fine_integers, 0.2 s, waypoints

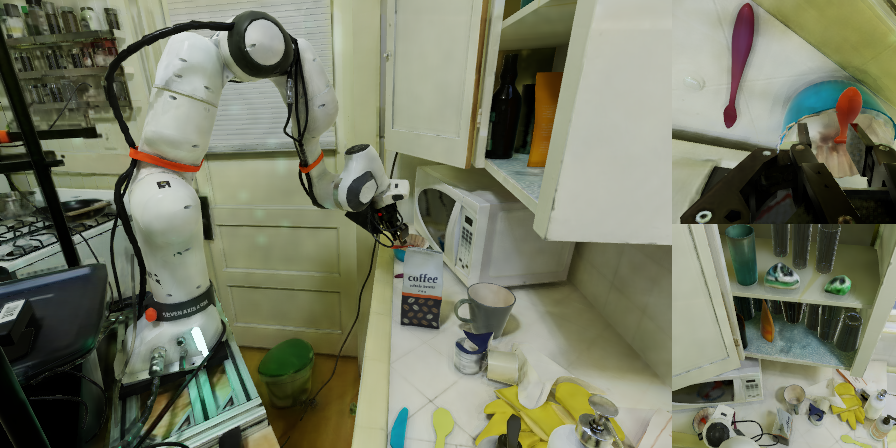R 625 56 93, 48 3 -88, 2 100 5, 34. Camera 6 -685 529, 44 82 -37, 88 -48 -4
62451,5611,9277,401,26423,577,3385

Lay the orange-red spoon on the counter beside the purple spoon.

63848,6756,9668,-1400,27098,166,3347
